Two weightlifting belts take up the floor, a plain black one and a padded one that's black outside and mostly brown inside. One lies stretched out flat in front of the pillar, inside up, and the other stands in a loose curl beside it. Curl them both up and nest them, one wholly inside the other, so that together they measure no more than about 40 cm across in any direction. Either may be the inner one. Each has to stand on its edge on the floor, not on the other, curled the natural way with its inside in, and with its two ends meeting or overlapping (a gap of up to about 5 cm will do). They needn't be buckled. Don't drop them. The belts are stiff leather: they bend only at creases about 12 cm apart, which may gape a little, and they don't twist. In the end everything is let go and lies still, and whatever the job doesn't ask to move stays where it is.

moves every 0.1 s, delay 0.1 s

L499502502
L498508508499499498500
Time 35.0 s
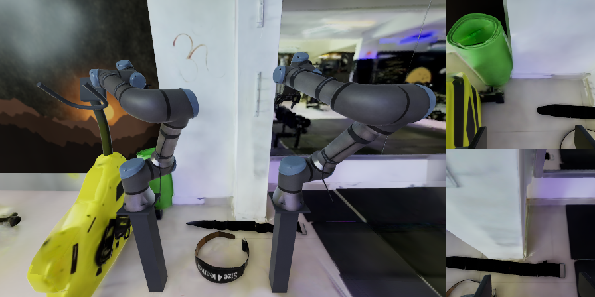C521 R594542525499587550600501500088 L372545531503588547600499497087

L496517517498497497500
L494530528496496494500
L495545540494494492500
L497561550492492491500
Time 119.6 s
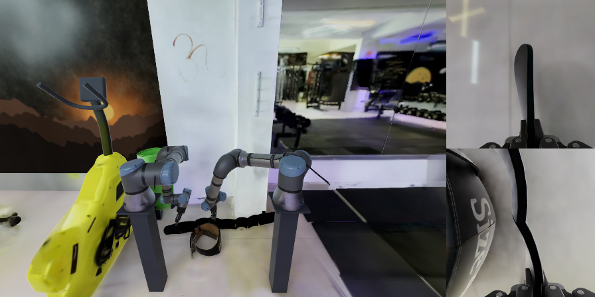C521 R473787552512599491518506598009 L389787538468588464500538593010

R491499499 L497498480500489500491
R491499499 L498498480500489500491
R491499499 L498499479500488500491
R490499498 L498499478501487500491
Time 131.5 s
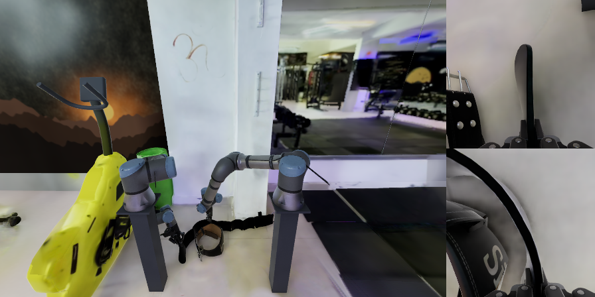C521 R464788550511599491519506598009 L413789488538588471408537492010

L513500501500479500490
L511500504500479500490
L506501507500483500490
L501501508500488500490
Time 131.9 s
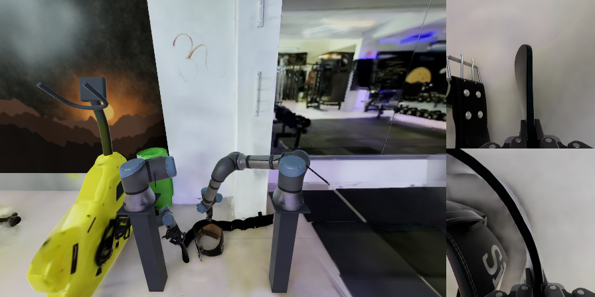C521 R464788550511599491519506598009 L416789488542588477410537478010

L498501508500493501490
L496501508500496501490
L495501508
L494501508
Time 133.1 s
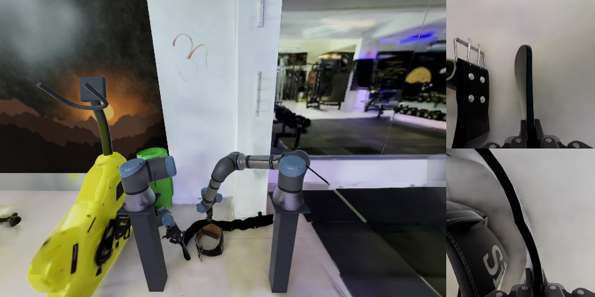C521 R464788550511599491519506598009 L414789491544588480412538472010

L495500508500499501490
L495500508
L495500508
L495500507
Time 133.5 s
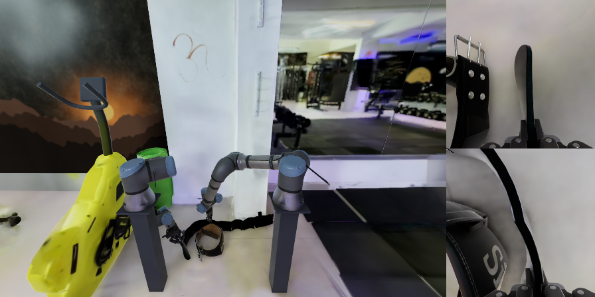C521 R464788549511599491519506598009 L414789493544588480412537471010

L496501507
L496501506
L497501505
L497501505
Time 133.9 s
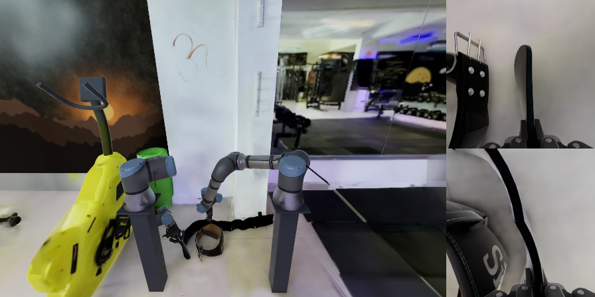C521 R464788550511599491519506598009 L413789493544588480412537471010

L497500504
L498500504
L498500503
L498500503
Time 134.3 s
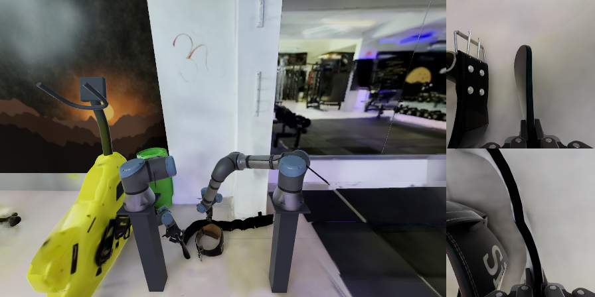C521 R464788550511599491519506598009 L413789494543588480412537471010

L499500502
hold
hold
hold
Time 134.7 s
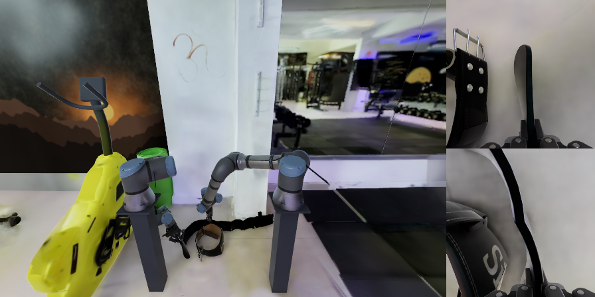C521 R464788550511599491519506598009 L413789494543588480412537471010

hold
R500500500500501500522 L500500499500499500521
R500500500500501500522 L500500499500499500521
R500500500500501500522 L500499499500499500521
R499500500500500500522 L501499499500500500521
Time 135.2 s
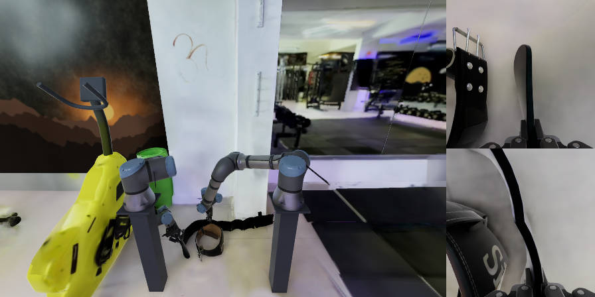C521 R464788549511599491519506598017 L412789495543588481412537471017

R497479502500500500513 L492482501500500499513
R495459504 L483464505
R496454502501501501506 L486462507501500501500
R498456499502502502506 L491466508502500503500
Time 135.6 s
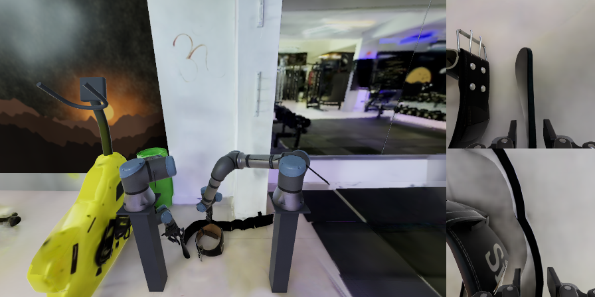C521 R463783550511599491519506598031 L411784495544588481412537471030

R500464496503504503506 L499475507502501505500
R502470494503505503506 L505482506503501506500
R503474493503505503500 L508486505503501507500
R505481490504506504500 L512489504504501507500
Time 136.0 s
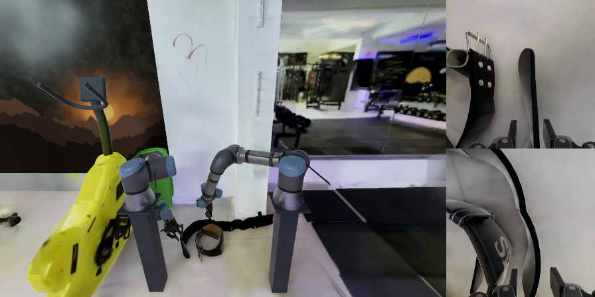C521 R463775549509599493523505597037 L411778497540590483411534471030

R508486487505508505500 L516491504504501508500
R510491484506509505500 L518493504505501509500
R511494482506510506500 L520494504505501509500
R509496486505508505500 L517495503504501507500
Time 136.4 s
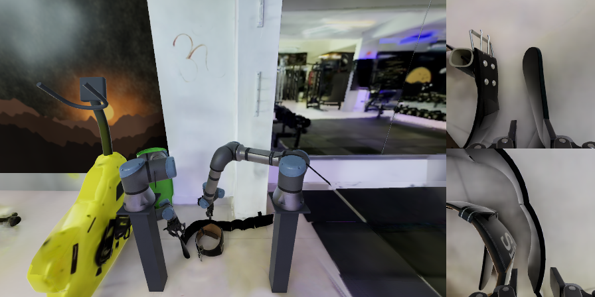C521 R466772545504600497530502595037 L415776498533593486408528473030

R510497485505508505500 L518497502504501507500
R510498485505508505500 L519498502504501508500
R511498483506509505500 L521499502504501509500
R512498482506509506500 L523500502504501509500
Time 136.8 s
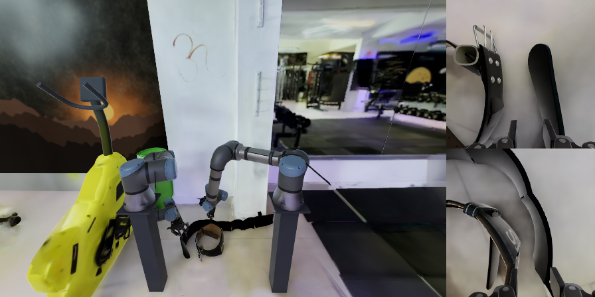C521 R468771542500600500536500593037 L419775498528595489406524475030

R510498485505508505500 L520500501504501508500
R510498484505508505500 L519501503504501507500
R510498484505508505500 L518502504504501507500
R510498483505508505500 L518503504504501507500
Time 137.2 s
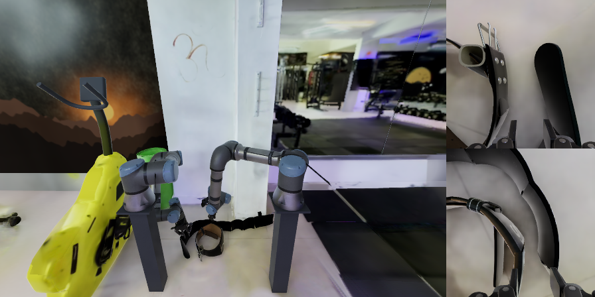C521 R471771538496600505543497590037 L423775498521597492405519476030

R510498483505507505500 L517503505504501507500
R511499483504507504500 L516502505504501507500
R511500484504506504500 L515502505504501506500
R509501487503505503500 L512501505503501505500
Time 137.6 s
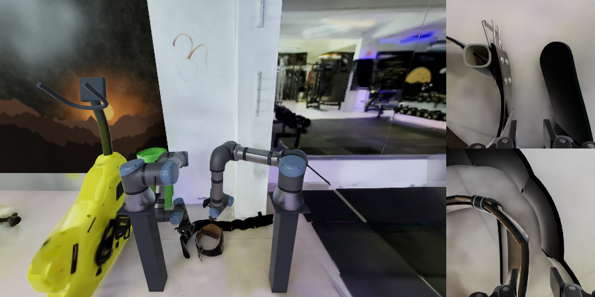C521 R473770534492599509549496587037 L428776499515599495404513477030

R508501488503505502500 L511502506503501504500
R508501489503504502500 L510502506502501504500
R508501490503504502500 L510502506502501504500
R507501490502504502500 L509502506502501504500
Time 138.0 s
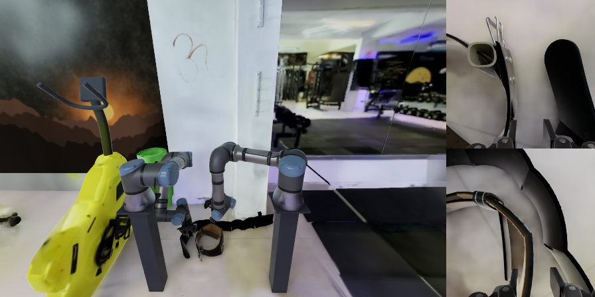C521 R475770531491599512552495585037 L430776500512599496403511478030

R507501491502503502500 L508502505502501504500
R506501491502503502500 L508502505502501503500
R506501492502503501500 L507501504502500503500
R505501493502502501500 L507501504502500502500
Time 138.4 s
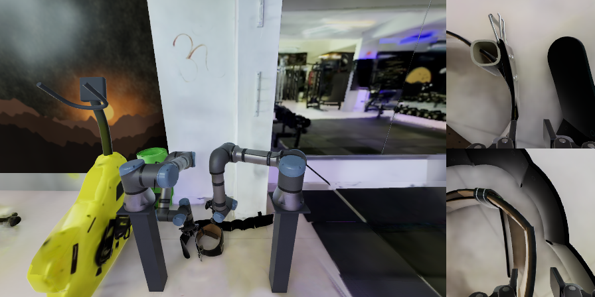C521 R476770529489598514555494583037 L432777500509600498403508478030

R505501493 L506501504
R505501494501502501500 L505501504502500502500
R504501494 L505501504
R504501495 L504501504
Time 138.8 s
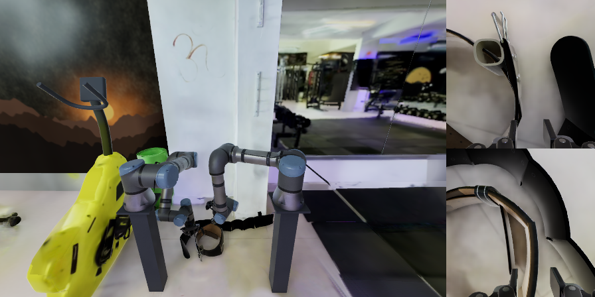C521 R477770528489598515556494583037 L433777500508600499403507478030

R504501495501502501500 L504501504501501502500
R504501496 L504501504
R504501496 L504501504
R504501496501501501500 L504500504
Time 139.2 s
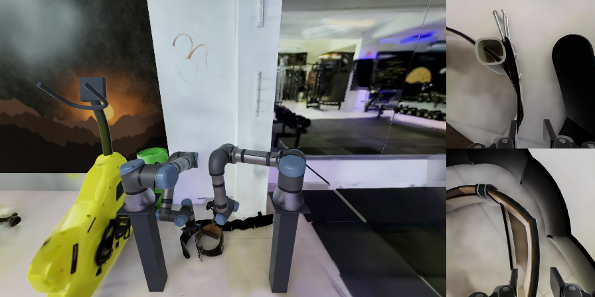C521 R477770527488598516557494582037 L434777501506600499403506478030

R503501496 L504500504501501502500
R503501496501501501500 L504500504
R503501496 L504501503
R503501496501501500500 L504501503
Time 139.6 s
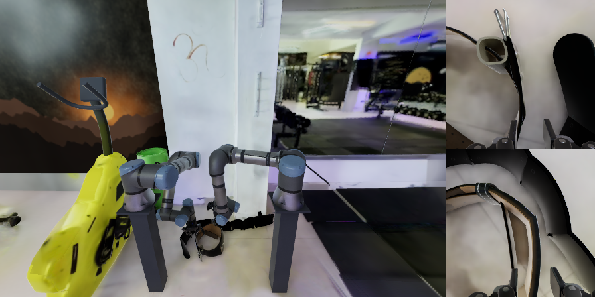C521 R478770526487598516558494581037 L435778501505600500402505479030

R504501496501502500500 L504501503501500501500
R503501496 L503500503
R503501497 L502500503
R502501498 L502500503
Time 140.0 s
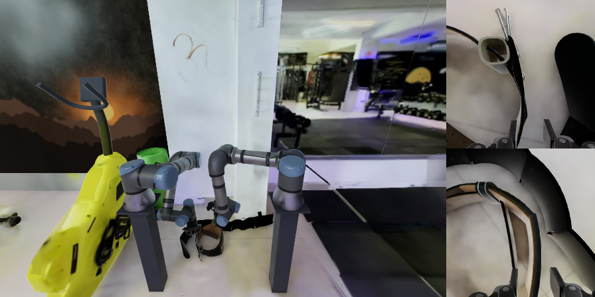C521 R478770525487598517559493580037 L435778501505600500402504479030

R502501499 L501500503
L501500503
L501500502
hold
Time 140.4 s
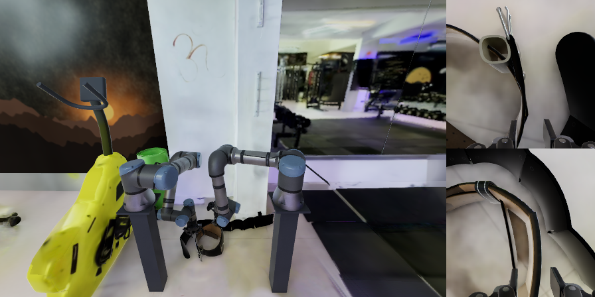C521 R479771525488598517560493580037 L436778502504600500402504479030

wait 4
R500504502500502501500 L501505501500502501500
R501508504500505501500 L501510503500504501500
R501512505500507501500 L502514504500506501500
R501513507500509502500 L502517504500506501500
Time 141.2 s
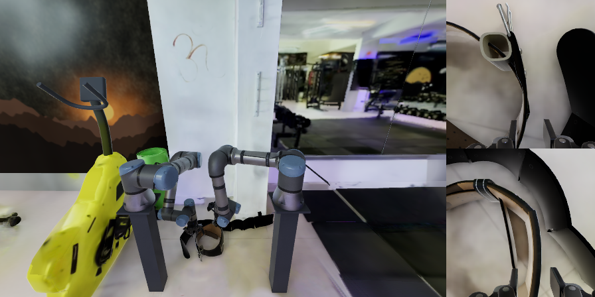C521 R479772525488598518561493579037 L436779503504600501402504481030

R502514507501509501500 L502517502500506501500
R502513506500508501500 L501517502500506501500
R502510505500506501500 L501513501500505501500
R501510504500504501500 L500512500500504500494
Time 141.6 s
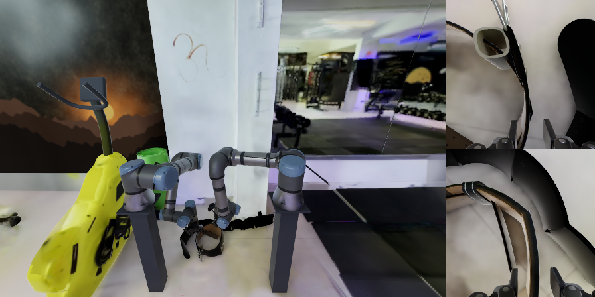C521 R479775526488597519566494575037 L437783504503600501401503486030

R500510504 L500511499500503500494
R499510503 L500511498499502500494
R499509503 L500511498
R499509503 L500510498
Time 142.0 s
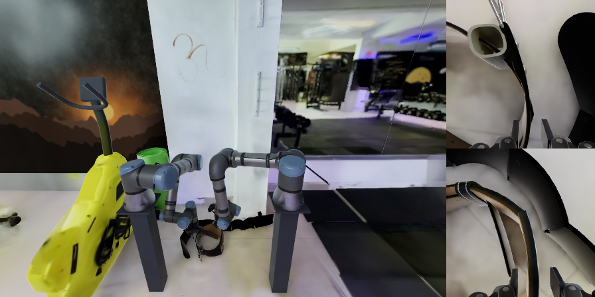C521 R479777527488597519568494573037 L437785505503600501401503488024

R499508503 L500509498
R499508503 L500509498
R499507503 L500508497
R499506502 L500507497
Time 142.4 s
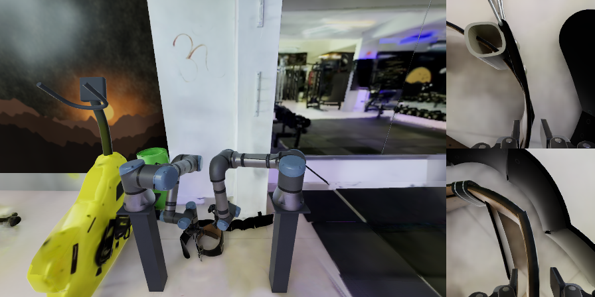C521 R479779528488597519568494573037 L437787505503600501401503488024

R499506502 L500507497
R499505502 L500506497
R500505502 L500506497500501500500
R500504502 L500506497
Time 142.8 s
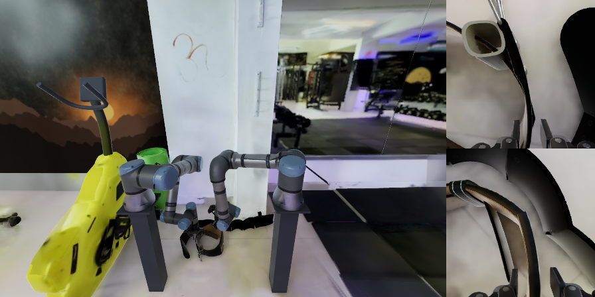C521 R479781528488597519568494573037 L437788505503600501401503489024

R500504502 L500505497
R499504502 L500505498
R499504502 L500505498
R499504501 L500505498
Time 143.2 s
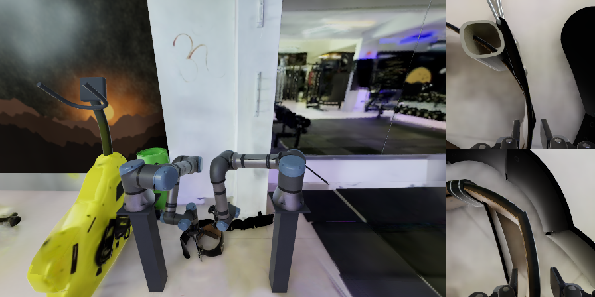C521 R479782528488597519568494573037 L437789505503600501401503489024

R499504501 L499505498
R500504501 L499505497
R500503501 L499504497
R500502501500501500494 L499503497
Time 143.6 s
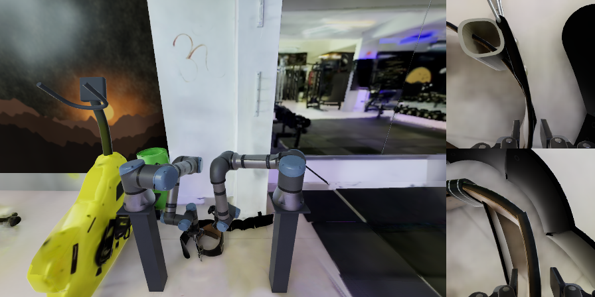C521 R479783528488597519568494573037 L437790505503600501401503489024

R500501501500501500494 L499503497
R500500501500501500494 L499502497
L499501498
R500499501500500500469 L500501498500500500476
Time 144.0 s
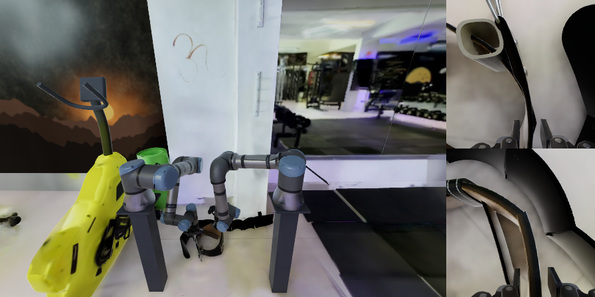C521 R479783528488597519568494573030 L437791505503600501401503489024

R500499501500500500470 L500500499500500500476
R499499501500500500470 L500500500500500500476
R499499500500500500470
R499499500500500500484 L500500501500500500488
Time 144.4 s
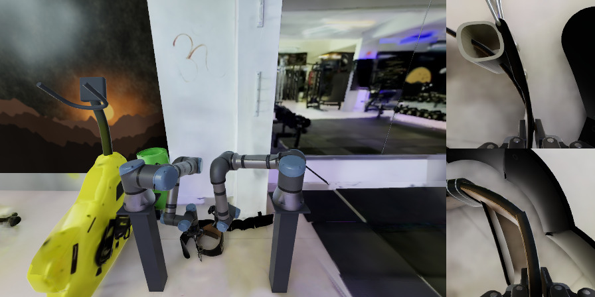C521 R479783528488597519568494573013 L437791504503600501401503489007

R499499500500500500488 L500500500500500500494
R499499500500500500488 L500500500500500500494
R499499500500500500488 L500500500500500500494
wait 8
R499500501 L499500501
R498500501 L498500502500501500494
R498500501 L497500503
R498500501500499500490 L496500503
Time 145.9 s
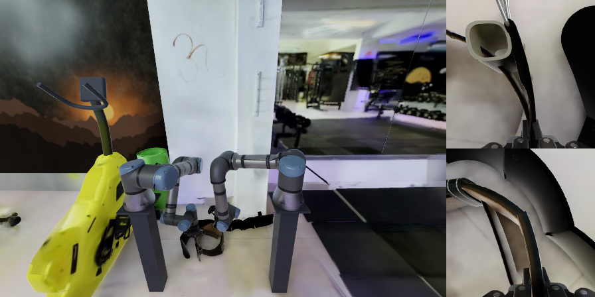C521 R479783528488597519568494573013 L437791505503600501401503490007

R498500501 L496500503500502500494
L496500504
L497499503
R499501501 L497499503
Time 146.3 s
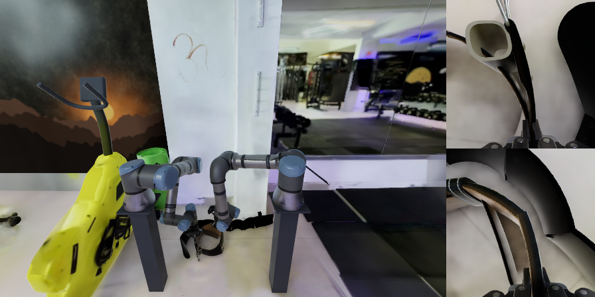C521 R478783529488597519568494573013 L436791505503600500400503491007

L497499503
L497499503500501500494
R500501501500499500490 L497499504
L497499504
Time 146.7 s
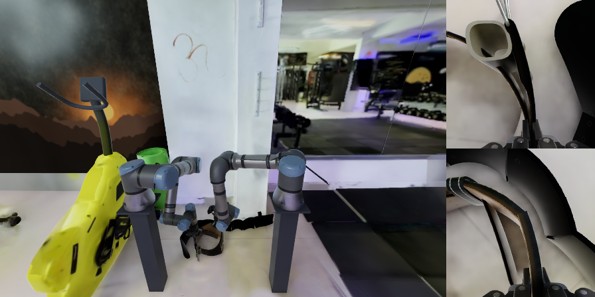C521 R478783529488597519568494573013 L435791506503600500400503492007

R500500501 L497499504500502500494
L497499504
L497499504
L498499503
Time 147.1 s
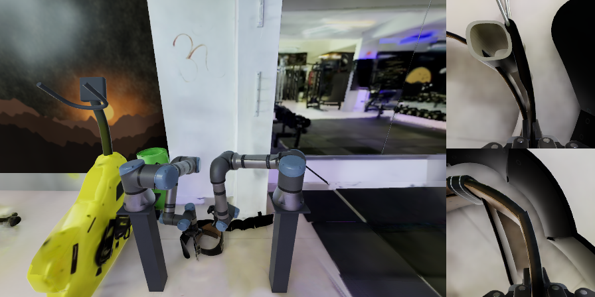C521 R478783529488597519567494574013 L434791506503600500400503493007

L499500503
L499500502
L500500502
hold
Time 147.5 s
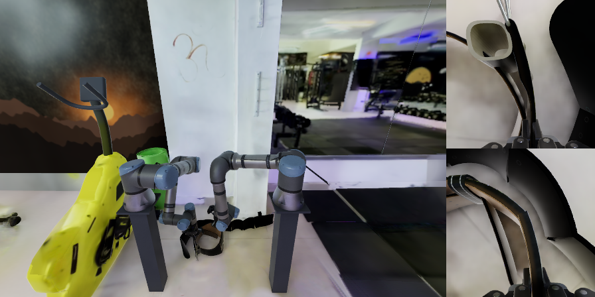C521 R478783529488597519567494574013 L434791507503600500400503493007

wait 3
R499500501500499500490 L496499505500502500494
R497500502 L493498507
R496500502500498500490 L490498510500504500494
R496501502 L491498509500503500494
R496501502 L491498509500503500494
R496501502500498500490 L491499509501503500494
